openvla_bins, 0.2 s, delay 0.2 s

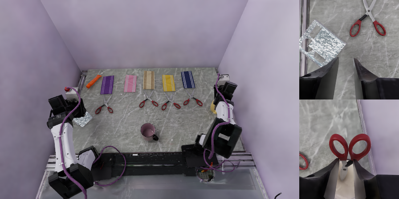R 451 -32 949, 32 -37 87, 94 -1 -35, 25. L -388 59 851, -1 -28 96, 100 -4 0, 27. Camera 923, -2 -55 -84

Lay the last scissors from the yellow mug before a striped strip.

129 126 131 128 129 128 72 128 128 128 128 128 128 76
